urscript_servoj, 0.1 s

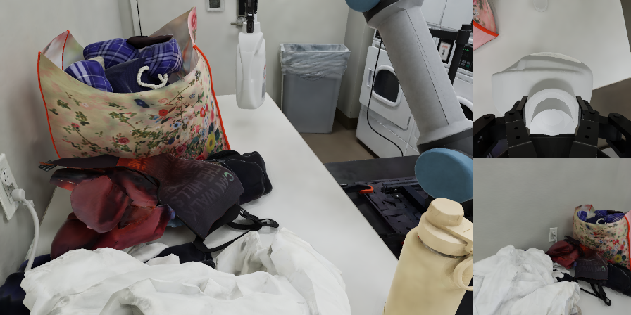R joints -241 -51 39 -78 -90 -50, 479 -595 335, 0 0 -100, -20 -98 0, 50. Camera 610 653 551, -6 -87 -50, -100 7 0
servoj([-4.2114, -0.8865, 0.6792, -1.3653, -1.5703, -0.8657])
rq_move(106)

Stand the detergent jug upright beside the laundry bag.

servoj([-4.2405, -0.7369, 0.5051, -1.3389, -1.5691, -0.8533])
rq_move(226)
